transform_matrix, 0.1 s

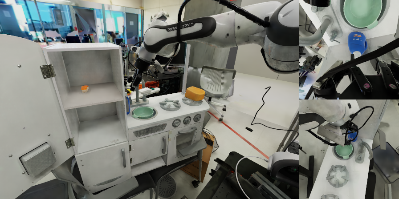R 819 41 160, 27 32 -91, -83 56 -5, 42. Camera 216 425 426, 69 -58 -43, -64 -77 0
matrix: -0.494 -0.826 0.270 0.819 -0.765 0.561 0.317 0.041 -0.413 -0.049 -0.909 0.160; gripper: 0.042

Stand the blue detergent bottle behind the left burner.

matrix: -0.532 -0.789 0.308 0.834 -0.683 0.614 0.396 0.048 -0.502 0.000 -0.865 0.169
